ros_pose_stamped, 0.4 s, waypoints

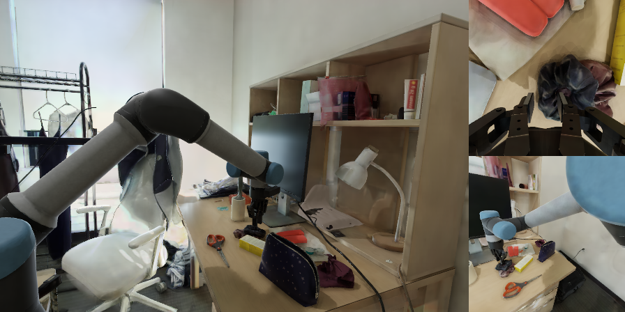R 740 245 52, 0 0 -100, -94 -34 0, 31. Camera 155 -498 451, 52 84 -13, 85 -52 2
pose: {position: {x: 0.7401, y: 0.2453, z: 0.0525}, orientation: {x: -0.818, y: 0.575, z: -0.001, w: 0.001}}
gripper: {position: 0.0311}

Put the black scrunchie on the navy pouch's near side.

pose: {position: {x: 0.7395, y: 0.2442, z: 0.0262}, orientation: {x: -0.818, y: 0.575, z: 0.004, w: -0.002}}
